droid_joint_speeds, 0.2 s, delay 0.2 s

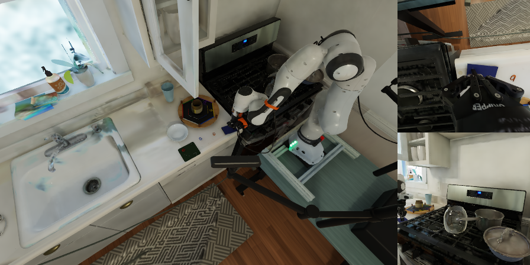R joints 48 9 -4 -150 0 160 51, 301 -312 21, 0 0 -100, 99 -12 0, 1. Camera 867 132 1056, -28 -44 -85, -84 54 0

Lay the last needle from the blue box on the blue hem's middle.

[-0.06, 0.26, 0.01, 0.69, 0.08, -0.42, -0.23, 1.00]
